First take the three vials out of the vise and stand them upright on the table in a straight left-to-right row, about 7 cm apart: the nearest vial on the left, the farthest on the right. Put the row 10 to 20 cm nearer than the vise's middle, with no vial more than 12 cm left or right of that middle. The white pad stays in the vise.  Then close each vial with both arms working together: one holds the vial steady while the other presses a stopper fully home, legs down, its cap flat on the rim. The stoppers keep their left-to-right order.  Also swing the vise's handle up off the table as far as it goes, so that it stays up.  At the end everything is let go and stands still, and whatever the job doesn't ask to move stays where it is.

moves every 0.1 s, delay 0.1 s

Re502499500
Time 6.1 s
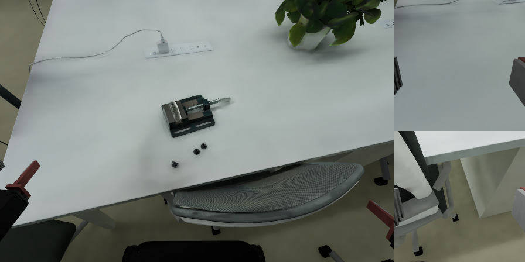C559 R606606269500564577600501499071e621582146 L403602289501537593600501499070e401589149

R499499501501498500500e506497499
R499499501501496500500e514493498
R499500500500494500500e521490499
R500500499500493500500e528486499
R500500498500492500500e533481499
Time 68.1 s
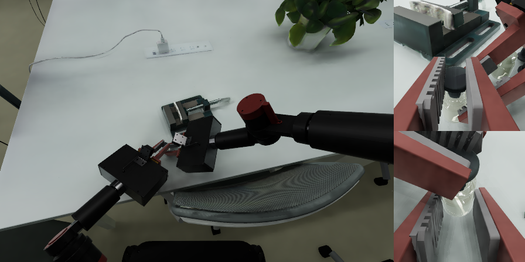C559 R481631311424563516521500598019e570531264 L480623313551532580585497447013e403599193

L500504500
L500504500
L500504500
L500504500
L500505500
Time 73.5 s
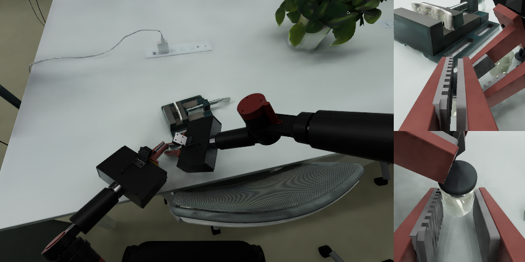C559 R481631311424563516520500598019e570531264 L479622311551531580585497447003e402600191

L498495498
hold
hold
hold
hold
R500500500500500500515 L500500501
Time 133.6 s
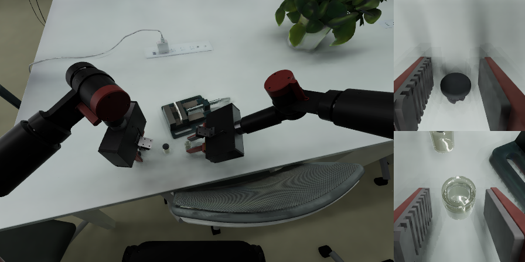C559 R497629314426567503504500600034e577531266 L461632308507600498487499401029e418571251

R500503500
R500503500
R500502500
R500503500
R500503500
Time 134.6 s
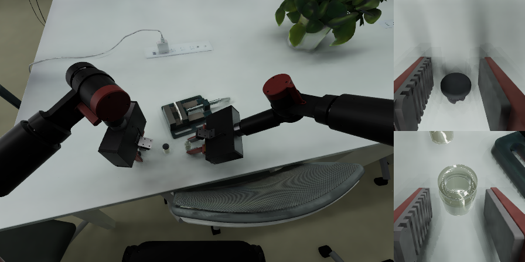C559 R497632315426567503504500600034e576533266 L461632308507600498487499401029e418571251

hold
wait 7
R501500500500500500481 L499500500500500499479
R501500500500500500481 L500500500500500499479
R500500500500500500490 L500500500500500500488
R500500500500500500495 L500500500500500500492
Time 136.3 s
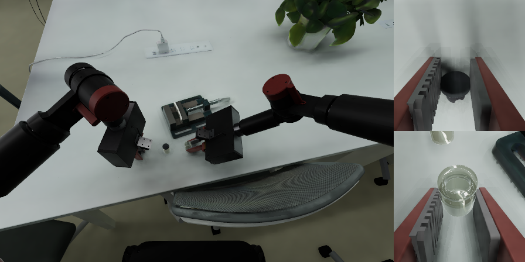C559 R497632314426567503504500600020e576533266 L461632308507600498487499401018e418571251

L500497500
L500497500
L500497500
L500497500
L501497500
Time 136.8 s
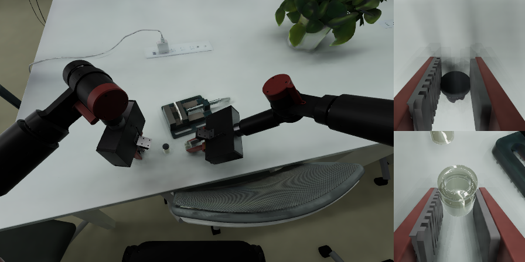C559 R497632314426567503504500600020e576533266 L461631308507600498487499401018e418571251

L501498500
L500497500
L500497500
L500498500
hold
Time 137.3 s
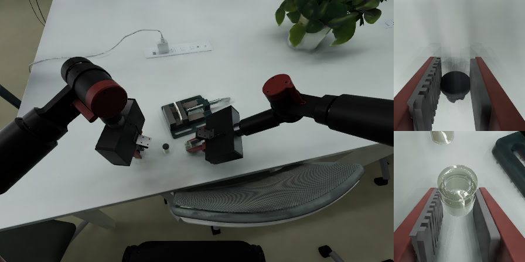C559 R497632314426567503504500600020e576533266 L461630308507600498487499401018e418571251

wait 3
L510498497497501492490e500501499
L532490494492502476490e500501499
L547477495490501464490e500500499
L538475499493500470490e501500499
L516488501498500488490e501500500
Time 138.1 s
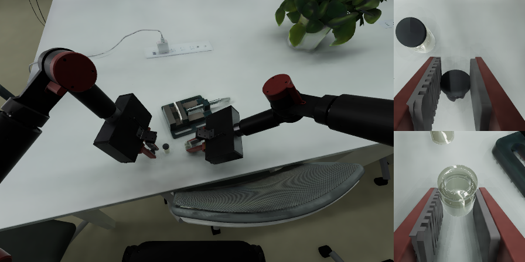C559 R497632314426567503504500600020e576533266 L474623306542590488484494401018e418571251

L504498500
hold
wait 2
L508501499499499494490e501503497
L528502498498498481490e503511489
L545500501498494467490e506518481
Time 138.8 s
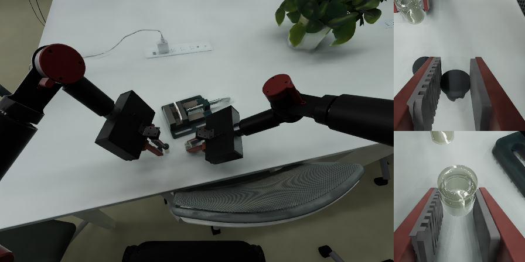C559 R497632314426567503504500600020e576533266 L480621306555582487484495401018e419572249

L547496509500487460490e508523474
L534495519501481461490e509523472
L516497523500480470490e509517476
L505500517500485483490e506511484
L501501507500493493490e502505493
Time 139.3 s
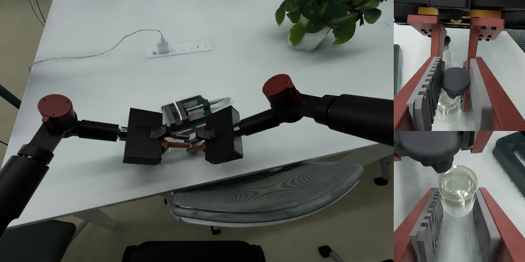C559 R497632314426567503504500600020e576533266 L497620314593535509510500400018e422581238

hold
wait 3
L500501500
L501502500
L500503501
L499504500
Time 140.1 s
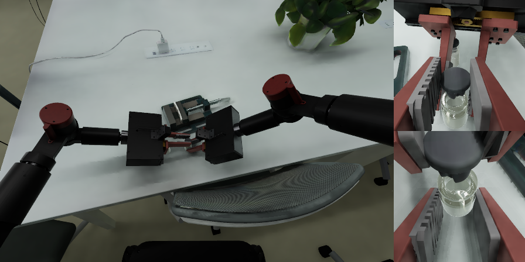C559 R497632314426567503504500600020e576533266 L498621315594531513513500401018e423583236

L499503500
hold
hold
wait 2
L499501501
L499503501
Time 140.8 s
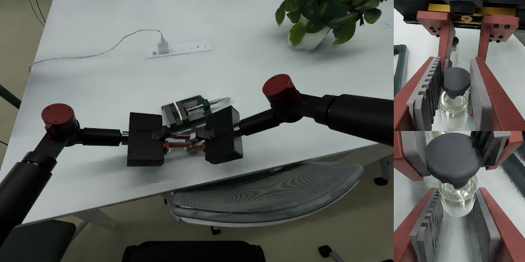C559 R497632314426567503504500600020e576533266 L498622315594531513513500401018e423582237

L499502500
L500501500
L500503500
L500504500
L500502500
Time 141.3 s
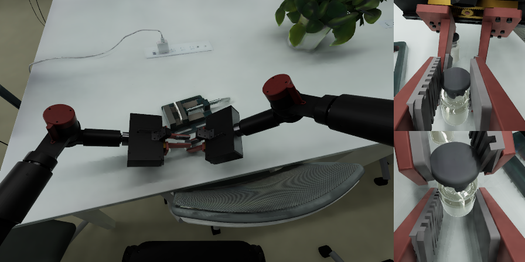C559 R497632314426567503504500600020e576533266 L498623315594531513513500401018e422582237

hold
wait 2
L500502500
L499504500
L499503500
L500503500
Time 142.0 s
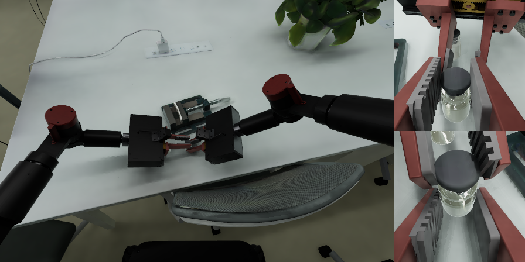C559 R497632314426567503504500600020e576533266 L497624315594530513513500401018e422582238

L500504500
L500504500
L500504500
L499504500
L499503500
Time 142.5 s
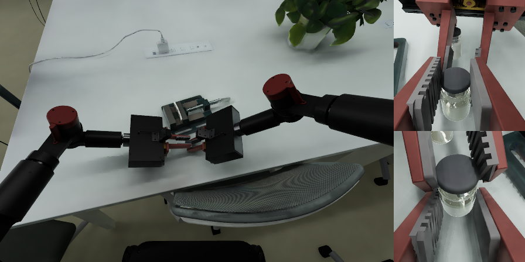C559 R497632315426567503504500600020e576533266 L498625315595529513513500401018e422581238

L499502500
L499502500
L499502500
L499502500
L499502500
L499502500
L499502500
L499502500
L499502500
L499502500
L499502500
L500502500
L500501499500500501514
L500499499500500501506
L500496499
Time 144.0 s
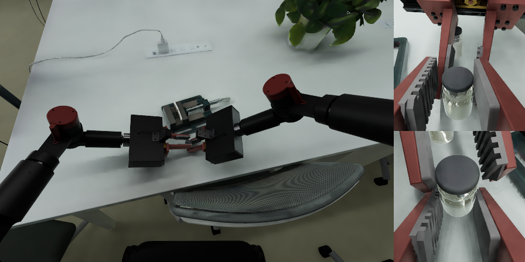C559 R497632315426567503504500600020e576533266 L497625315594530513514500401025e422581238

L500490499
L500489499
L500490500
L500494500
hold
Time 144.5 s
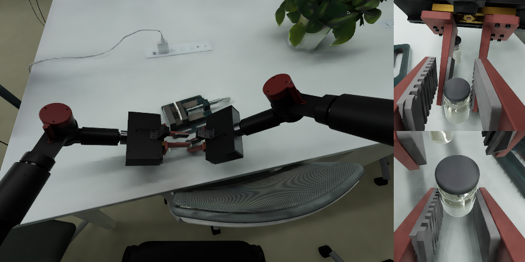C559 R497632315426567503504500600020e576533266 L497621315594531513514500401024e422583236

hold
hold
L501501500500500500482
L501500500500500500482
L500499500500500500491
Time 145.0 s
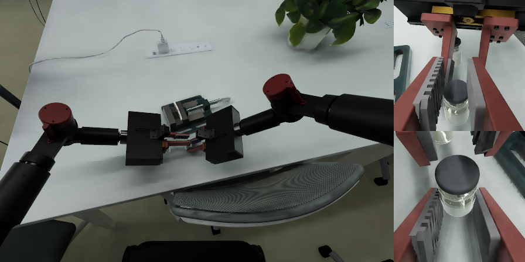C559 R497632315426567503504500600020e576533266 L497621315594531513514500401010e423583236

hold
hold
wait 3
L499501500
L497502501
L498503501
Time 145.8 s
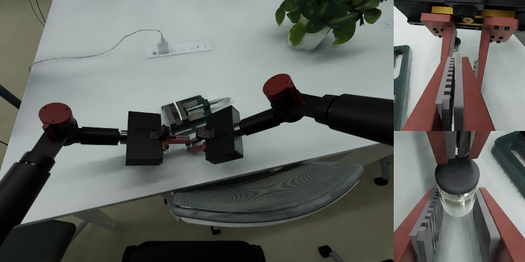C559 R497632315426567503504500600020e576533266 L497621315594531513514500401002e423583236

L499504500
L499504500
L500504500
L500504500
L499504500
